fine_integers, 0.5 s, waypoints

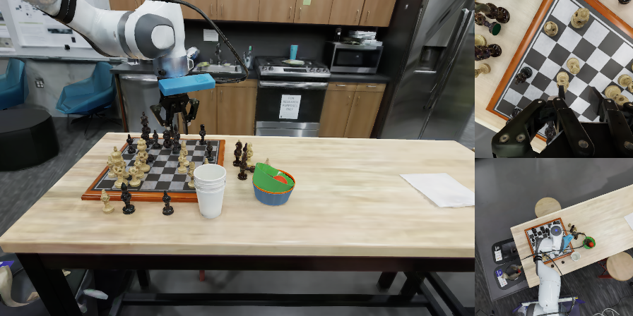R 594 -150 147, 2 -3 -100, -70 72 -4, 39. Camera -68 -456 467, 85 16 -49, 21 -98 3
59441,-15000,14706,-11787,29070,-592,3933

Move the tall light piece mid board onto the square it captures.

61931,-15094,13598,-11306,29282,6,3960
